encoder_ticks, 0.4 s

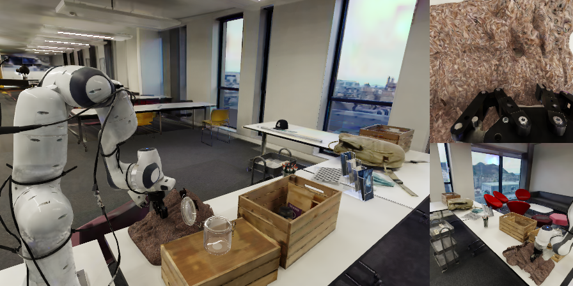R joints 9 8 12 -152 -24 168 47, 415 185 81, 16 0 -99, 2 100 0, 53. Camera 22 -729 705, 57 78 -26, 81 -59 3
2152,2141,2190,319,1776,3957,2577,53

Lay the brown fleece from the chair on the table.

2145,2134,2201,312,1793,3957,2556,53
